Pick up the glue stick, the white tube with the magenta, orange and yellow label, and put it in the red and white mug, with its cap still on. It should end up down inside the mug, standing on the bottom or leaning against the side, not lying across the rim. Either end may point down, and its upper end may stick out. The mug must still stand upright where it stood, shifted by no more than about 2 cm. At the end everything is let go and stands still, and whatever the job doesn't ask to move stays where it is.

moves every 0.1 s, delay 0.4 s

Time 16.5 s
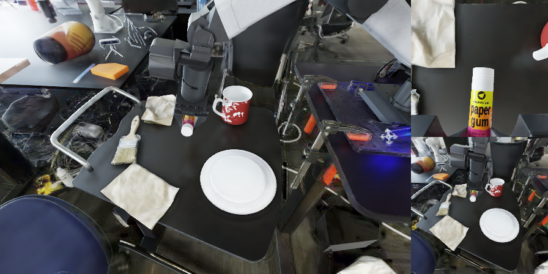C544 R494591348481594528598521496028

R507419497472503510490
R503430493478502510490
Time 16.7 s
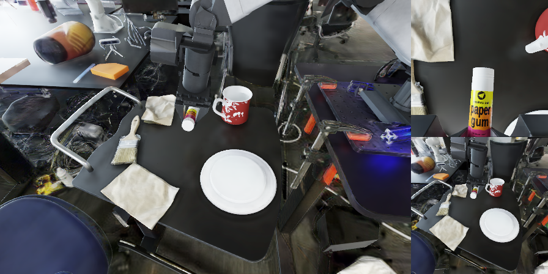C544 R495583348481597517597521491028

R507428499478502511490
R513437501479502510490
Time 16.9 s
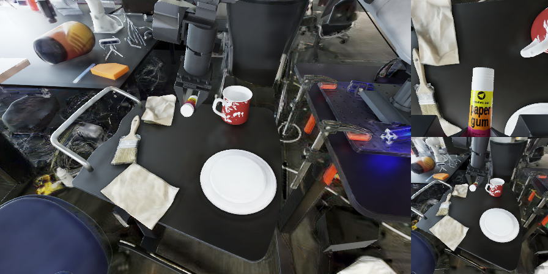C544 R495576350479597510596522485028

R520442503477501508490
R519446502479500509490
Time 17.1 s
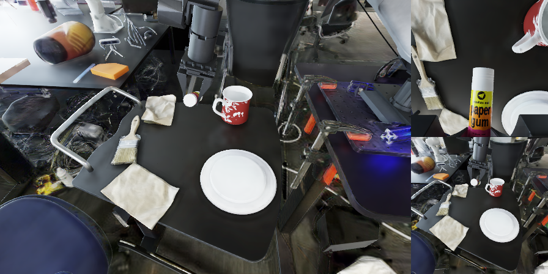C544 R497569352479598499596520479028

R518451508480500509490
R520456509480500509490
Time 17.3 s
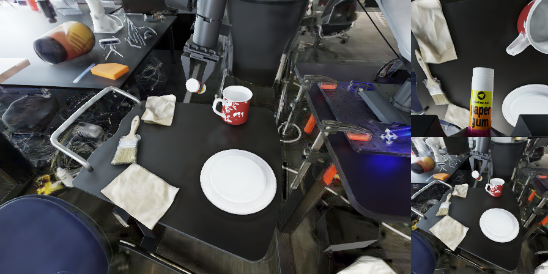C544 R499563356477597491594520473028

R518460507482499509490
R520464509481500509490
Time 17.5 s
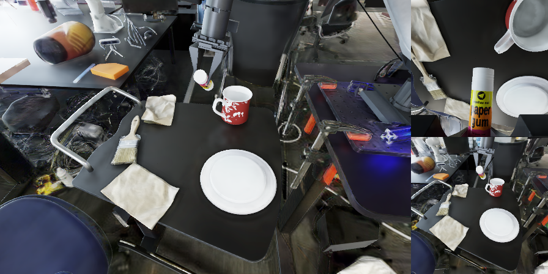C544 R504559358478596481594515469028

R520467510482500509490
R518468508483500510490
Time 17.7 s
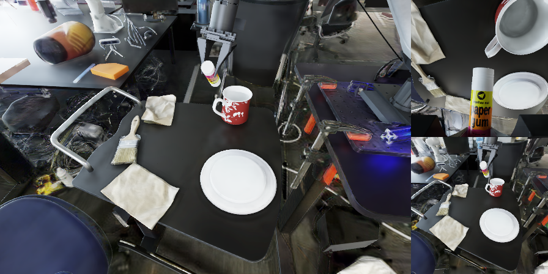C544 R509557362478594473593511464028

R515470507485500510490
R510472504488499510490
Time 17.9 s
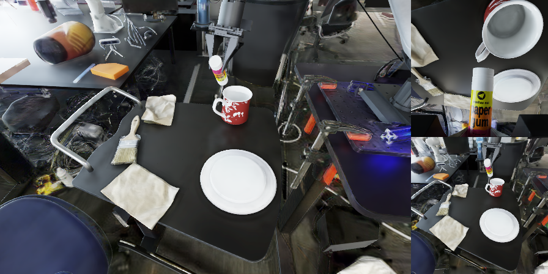C544 R514556366479591464592506461028

R505474501490499510490
R502477500492499509490
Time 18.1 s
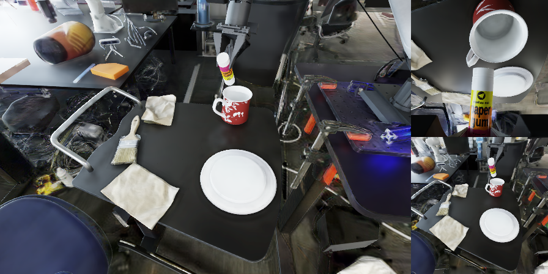C544 R519556370479587456591501458028

R498479497494499509490
R497482497495499508490
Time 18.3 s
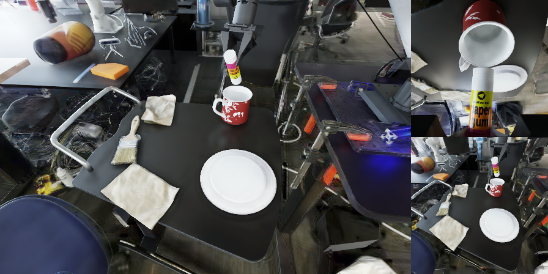C544 R523555373478584450590497456028

R496485497495499507490
R496487498496499506490
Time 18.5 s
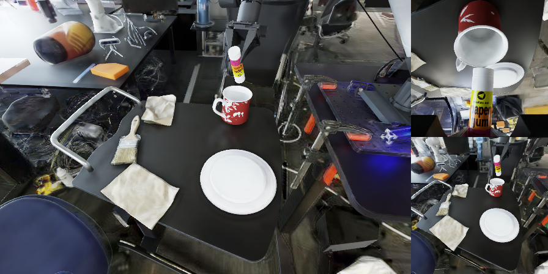C544 R525554375476581446589496455028

R496489499496500506490
R496491500496500506490
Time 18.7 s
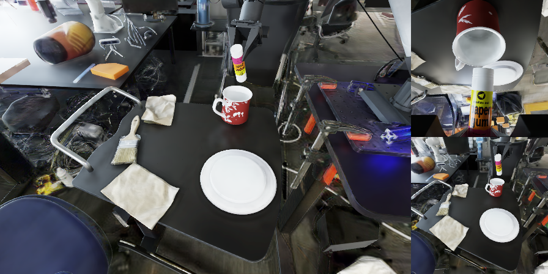C544 R527553376475579444589496455028

R496492500496500506490
R494491498496500505490
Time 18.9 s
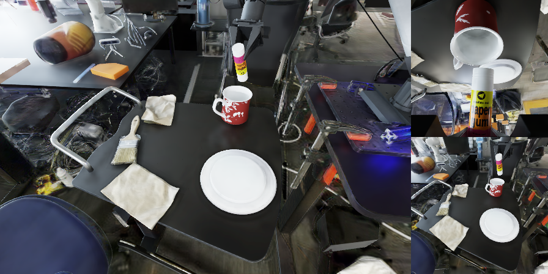C544 R528553377475578442589495455028

R492491496498499505490
R490489495499499506490
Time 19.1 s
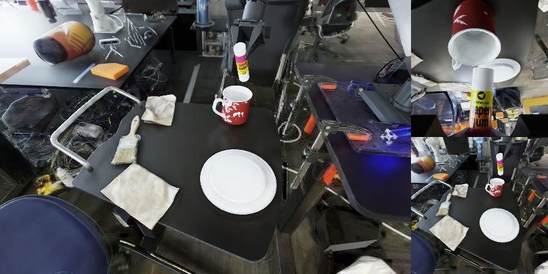C544 R529553377475577441589495455028

R489488495499499506490
R488488495500499507490
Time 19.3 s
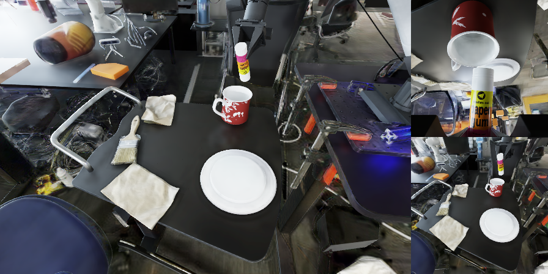C544 R530553378474575440589494454028

R488488496500499506490
R489489497500500506490
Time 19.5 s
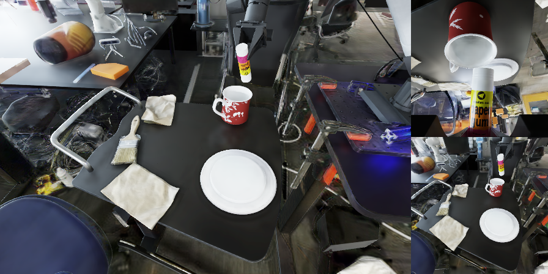C544 R530554378475575439589492454028

R491490499501500505490
R493493499501500504490
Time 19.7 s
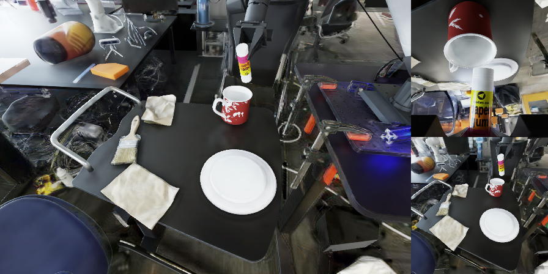C544 R530554378475574438589492455028

R495494500502500503490
R496495501
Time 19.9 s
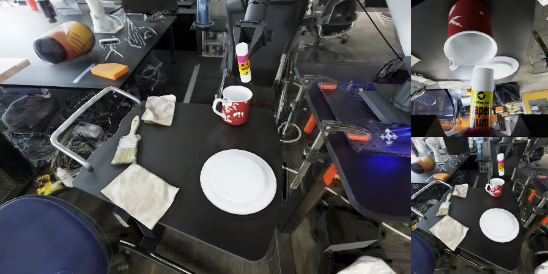C544 R530553378474573438589493454028

R498496501
R500496501
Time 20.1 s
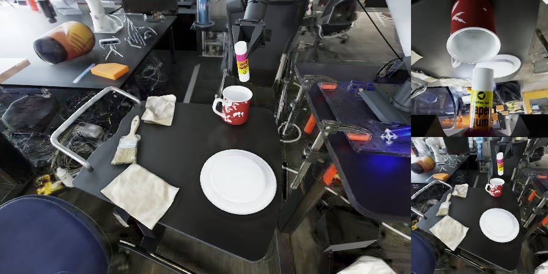C544 R529552378472573437589494454028

R500496501
R501496501
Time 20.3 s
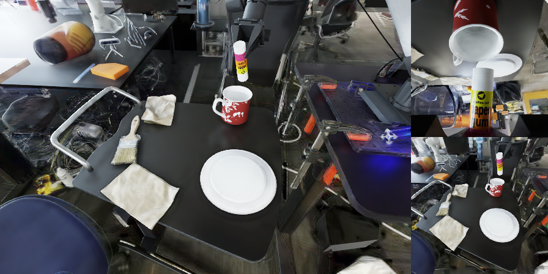C544 R528552378472572437589496455028

R501496500
R501496500
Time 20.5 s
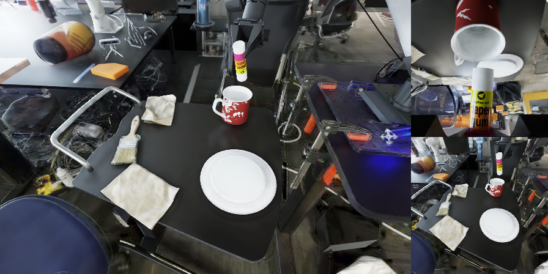C544 R528552378471573438589497455028

R501497500
hold
R501502500
R501503500
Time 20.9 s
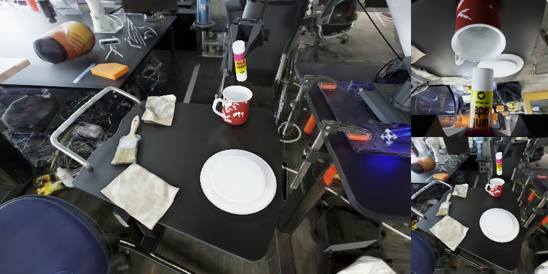C544 R527552378471573438589497454027

R501503500
R501503500
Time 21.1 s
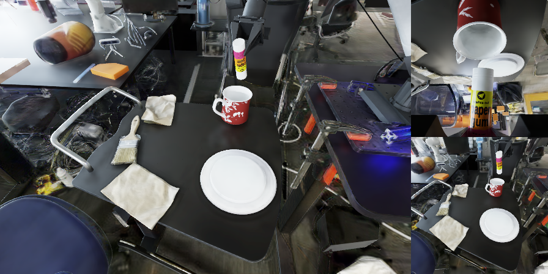C544 R527550378470573438589498454027

R501503500
R501503500
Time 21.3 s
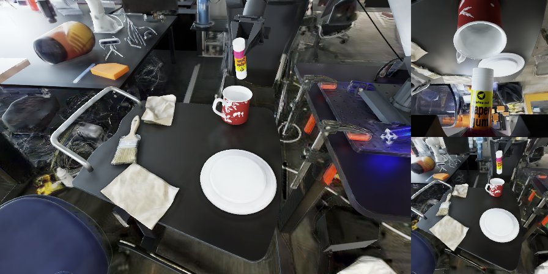C544 R527550378470573439589498454027

R502518501
R502533502
R503532501
R502540502
R500547503
R501547502
R502549501
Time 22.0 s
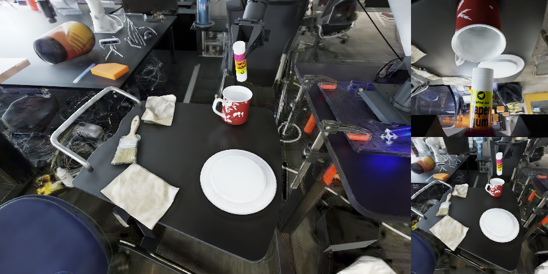C544 R528553377470573438589498454027

R501544501
R501540501
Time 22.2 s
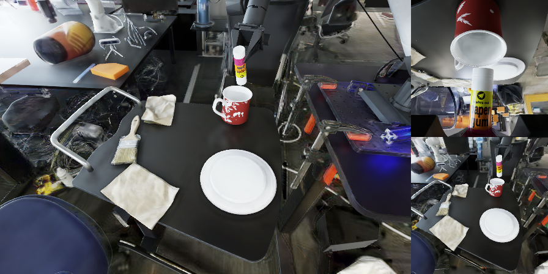C544 R528556377470573439589499454027

R501533501
R503530500
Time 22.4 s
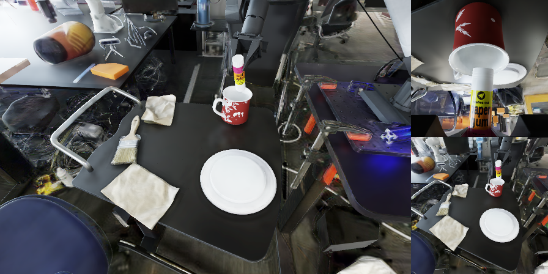C544 R528562377470573438589498454027

R503528500
R504528500
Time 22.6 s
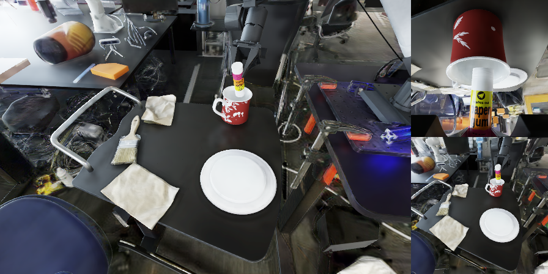C544 R528567378470573438589498454027

R505528499498499497490
R505525498498499497490
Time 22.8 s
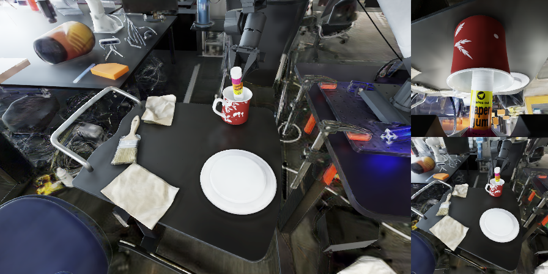C544 R527570378470573439589499454027

R506523497498499497490
R505522498
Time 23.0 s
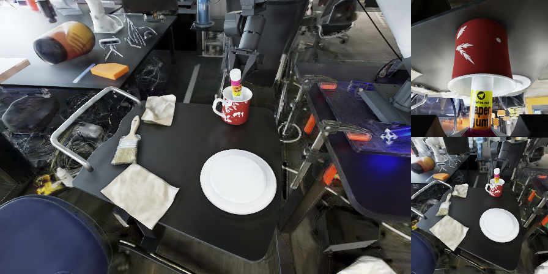C544 R527571378469573439589500454027

R505523498
R506523498498499497490
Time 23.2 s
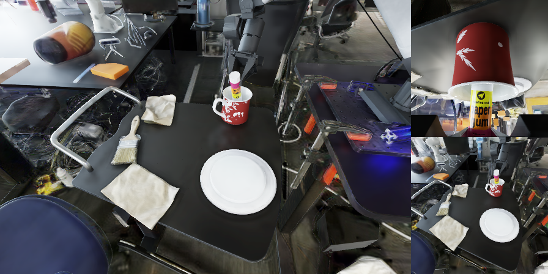C544 R527574378469573439589499454027

R507521497498499497490
R507518497498499497490
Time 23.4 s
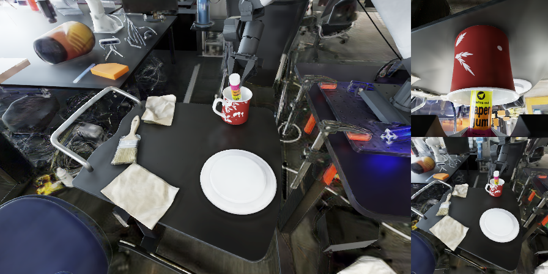C544 R527575378469573439589499454027

R506516497
R506516498
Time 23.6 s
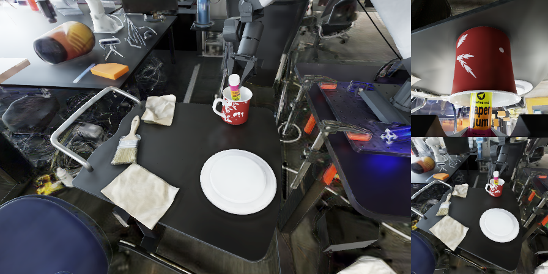C544 R527576378469573439589500454027

R506516498
R506514498
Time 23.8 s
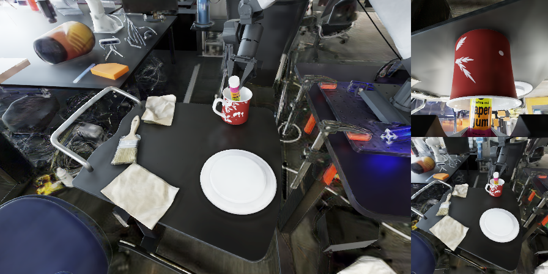C544 R527577378469573439589499454027

R504509498
R502503499
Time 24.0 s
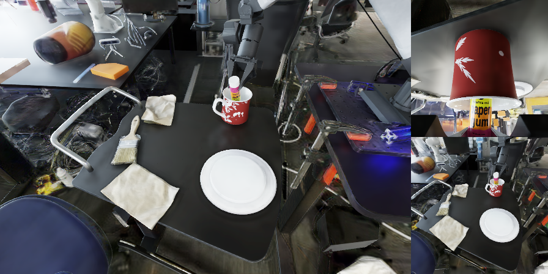C544 R527577378469573439589499454027

hold
R500499500500500501514
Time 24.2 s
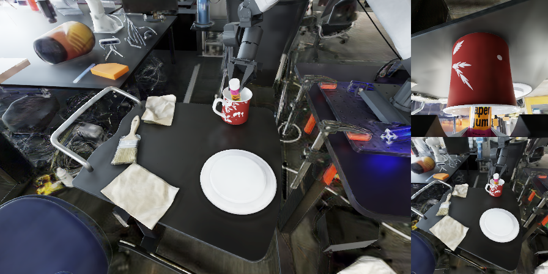C544 R528579378471573438589497455027

R500499500500500500514
R500499500500501500512
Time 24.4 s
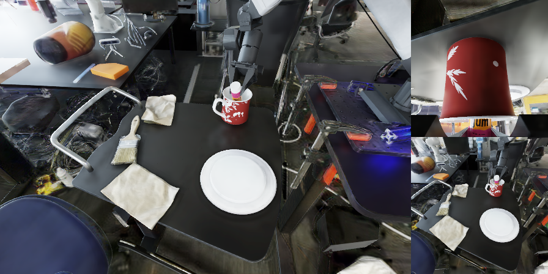C544 R528581377472573437589496455027

hold
hold
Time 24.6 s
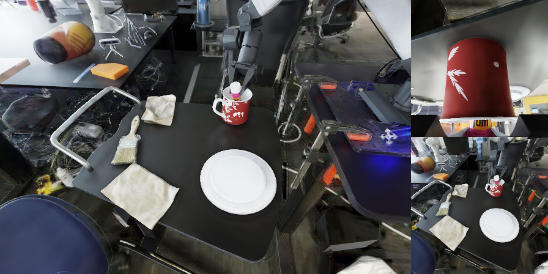C544 R528581377472573438589497455028

R499497501
R498497502
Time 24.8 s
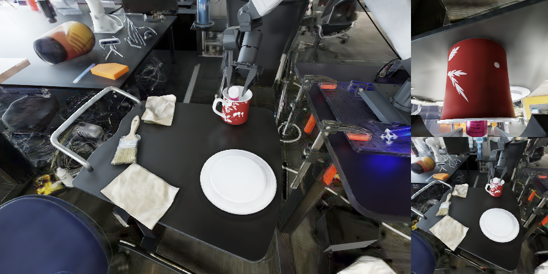C544 R528581377472573438589497456042

R499497501
R499497501
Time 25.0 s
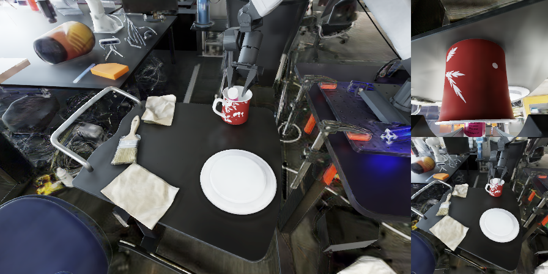C544 R529581377472573437589496456040

R498488502
R499479501
R498462502
R498447502
R497437503502500502518
